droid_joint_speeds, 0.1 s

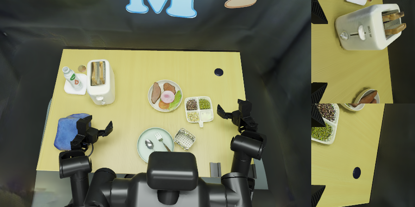R joints 5 -14 -20 -140 12 73 49, 481 -329 132, 78 24 -58, 29 -96 1, 108. L joints 28 16 38 -149 14 64 -38, 375 345 113, 78 -22 -59, -26 -97 1, 108. Camera 14 31 1256, 37 2 -93, 3 -100 -1

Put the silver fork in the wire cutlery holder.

[0.00, 0.00, 0.00, 0.00, 0.00, 0.00, 0.00, 0.00, 0.07, 0.37, 0.00, 0.01, 0.06, 0.04, -0.34, 0.36]
